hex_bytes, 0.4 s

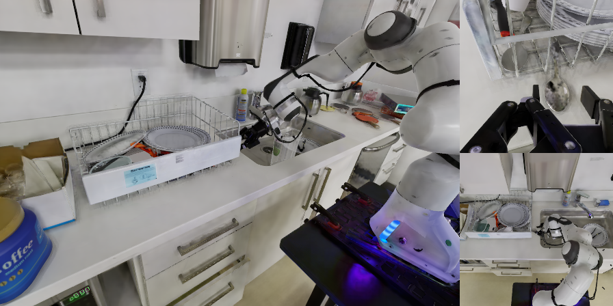R 74 484 909, -76 58 -29, -35 0 94, 55. Camera 669, 4 50 87, 100 -9 0

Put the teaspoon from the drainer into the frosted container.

7F38149277AB801866617
